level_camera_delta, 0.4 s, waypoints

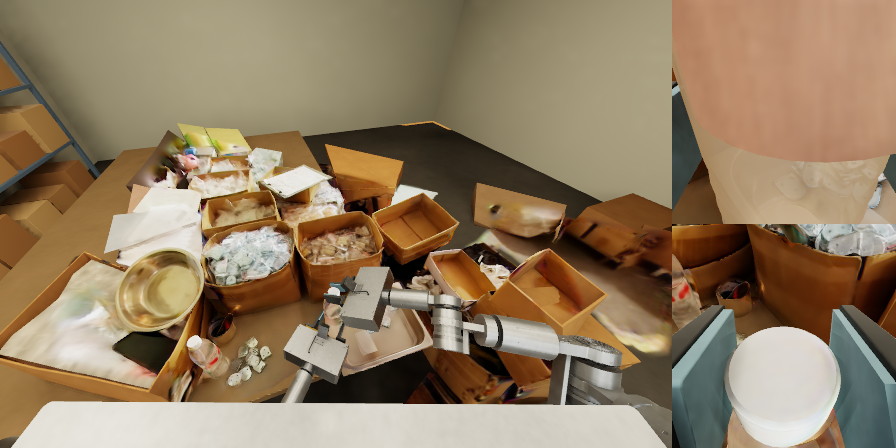R -13 542 346, -83 43 36, 40 1 92, 31. L -16 677 337, 38 18 91, 92 0 -39, 63. Base. Camera 880, 0 65 76, 100 1 0

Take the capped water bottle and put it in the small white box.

R503500506500500500469 L500498501500500500519
